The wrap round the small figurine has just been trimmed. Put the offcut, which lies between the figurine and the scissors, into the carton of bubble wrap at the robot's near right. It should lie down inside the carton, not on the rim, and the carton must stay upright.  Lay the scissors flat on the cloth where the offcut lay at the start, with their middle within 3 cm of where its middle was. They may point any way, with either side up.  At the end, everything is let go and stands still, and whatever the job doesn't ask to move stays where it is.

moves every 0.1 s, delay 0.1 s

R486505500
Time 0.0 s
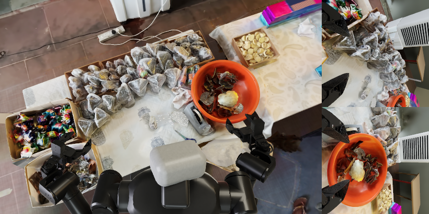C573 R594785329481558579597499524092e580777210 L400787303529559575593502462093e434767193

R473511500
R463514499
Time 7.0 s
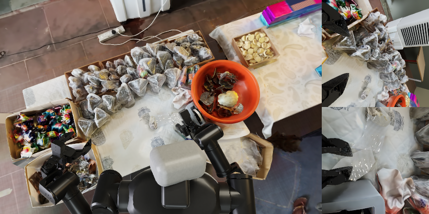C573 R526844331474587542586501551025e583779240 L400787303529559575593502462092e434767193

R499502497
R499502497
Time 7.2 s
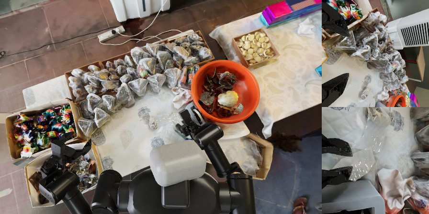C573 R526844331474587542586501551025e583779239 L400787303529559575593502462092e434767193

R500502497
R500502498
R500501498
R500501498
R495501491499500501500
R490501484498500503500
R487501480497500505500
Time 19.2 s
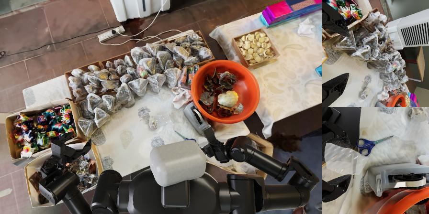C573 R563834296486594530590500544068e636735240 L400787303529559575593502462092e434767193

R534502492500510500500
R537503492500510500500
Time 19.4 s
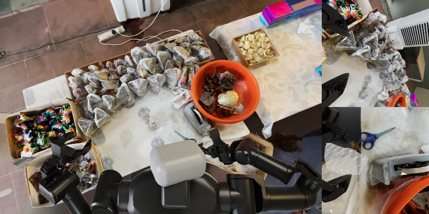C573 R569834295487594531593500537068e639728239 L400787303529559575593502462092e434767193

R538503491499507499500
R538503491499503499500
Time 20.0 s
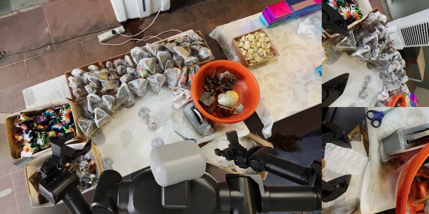C573 R591835292489594532595500530068e642706239 L400787303529559575593502462092e434767193

R539503492e498472510
R539503491e497475510
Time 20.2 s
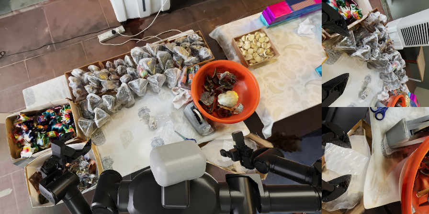C573 R598835291489594532595501530068e642700241 L400787303529559575593502462092e434767193

R539503491
R539503491
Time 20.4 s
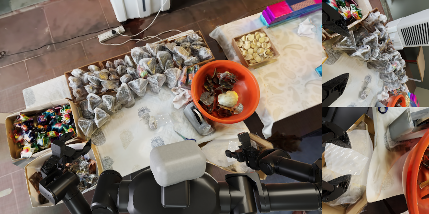C573 R605836290489594532595500530068e641696242 L400787303529559575593502462092e434767193

R539503492
R539503492
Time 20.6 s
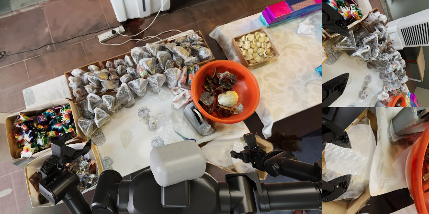C573 R613836289490594532595500530068e641694243 L400787303529559575593502462092e434767193

R539504492
R539506492
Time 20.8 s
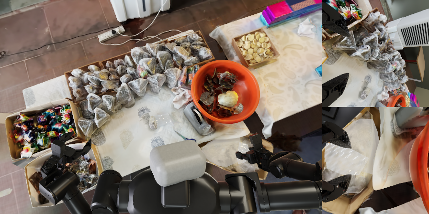C573 R620837288490594532595500530068e640692243 L400787303529559575593502462092e434767193

R539507492498500499500
R536512493
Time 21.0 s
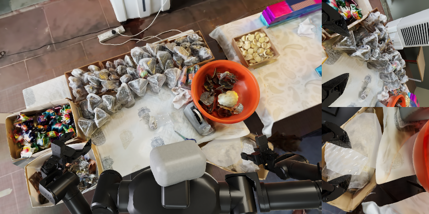C573 R628838287490595531595500531068e640693243 L400787303529559575593502462092e434767193

R533518495498500499500
R529522493
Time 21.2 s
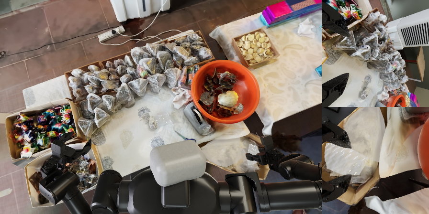C573 R635841286490595529595500531068e641695242 L400787303529559575593502462092e434767193

R523526497
R517532498499500499500
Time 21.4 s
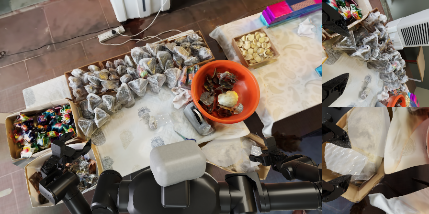C573 R640846285491595529595500531068e642701240 L400787303529559575593502462092e434767193

R513534498
R508534501499500500500
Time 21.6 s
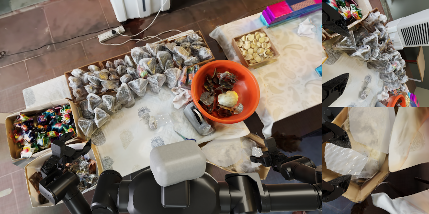C573 R642853284491596528595500531068e642708238 L400787303529559575593502462092e434767193

R504535501498501500500
R500532504
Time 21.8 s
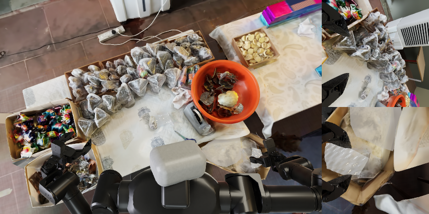C573 R643861283492596525595500531068e641716236 L400787303529559575593502462092e434767193

R500520506
R501516504
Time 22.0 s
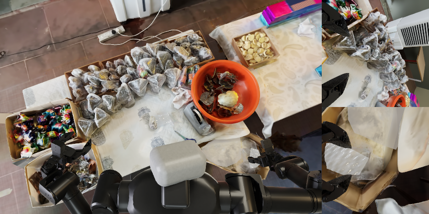C573 R643866283491596525595500530068e640722234 L400787303529559575593502462092e434767193

R501516503
R499517502500500500500
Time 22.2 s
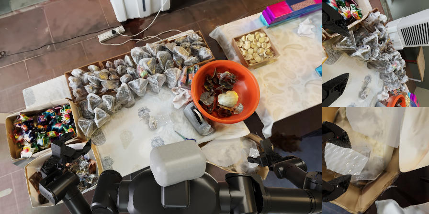C573 R644869284492596526595500530068e639726233 L400787303529559575593502462092e434767193

R499514502
R500511502
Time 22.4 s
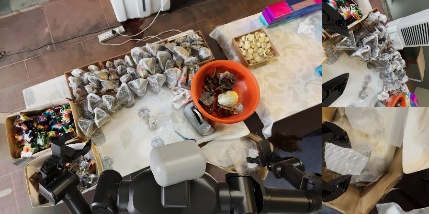C573 R643872284492596525595500530068e638729233 L400787303529559575593502462092e434767193

R500508501
R500507501
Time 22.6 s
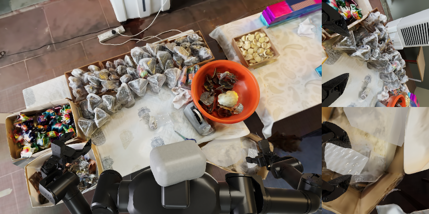C573 R644874284492596526595500530068e638732233 L400787303529559575593502462092e434767193

R499506501
R499506500
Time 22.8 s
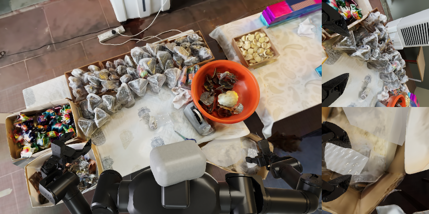C573 R644875285492596526595500530068e637733233 L400787303529559575593502462092e434767193

R499507499
R500507499
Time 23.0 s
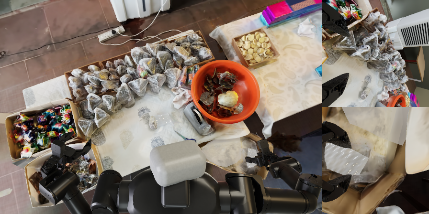C573 R644876285492596526595500530068e637734232 L400787303529559575593502462092e434767193

R499504500
hold
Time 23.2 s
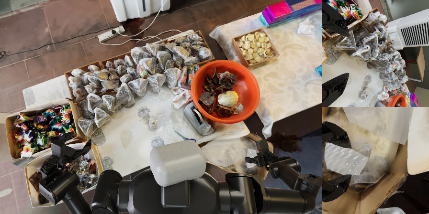C573 R644877285492596526595500530067e636735232 L400787303529559575593502462092e434767193

hold
hold
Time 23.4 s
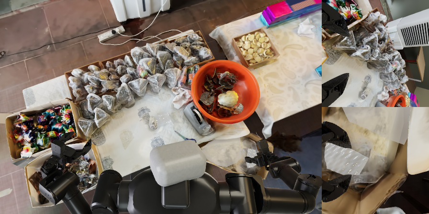C573 R644877285492596526595500530067e636735232 L400787303529559575593502462092e434767193

hold
R499503499
R500505499
R500506500
